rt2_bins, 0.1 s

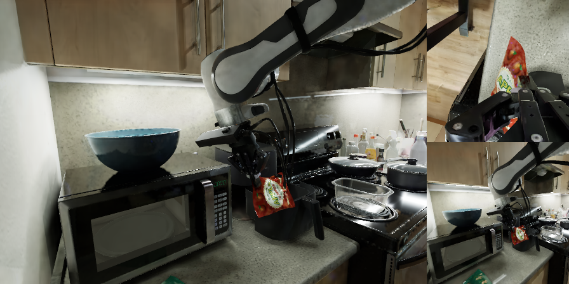R 545 95 272, -17 -27 -95, 97 12 -20, 3. Camera 167 500 468, 81 -57 -15, -58 -81 -3

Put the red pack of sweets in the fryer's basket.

0 132 121 129 128 128 129 255
